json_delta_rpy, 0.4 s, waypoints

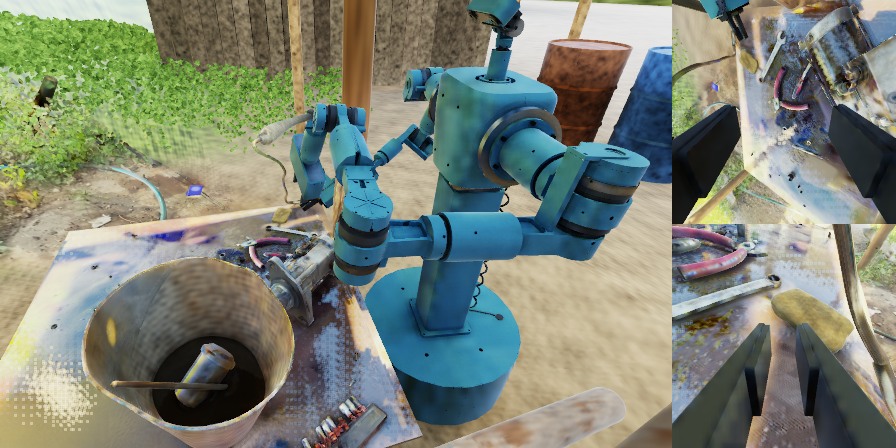R 461 -422 53, 84 29 -47, 41 -89 20, 16. L 471 -34 346, 15 -52 -84, -22 81 -54, 60. Camera 476 858 835, -9 -82 -56, -99 11 0

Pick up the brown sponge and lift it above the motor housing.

{"right": {"position": {"x": 36.7, "y": 9.0, "z": 1.6}, "rotation": {"roll": 10.7, "pitch": -3.3, "yaw": -19.2}, "grip": 0.20}, "left": {"position": {"x": 0.1, "y": 0.1, "z": 0.1}}}
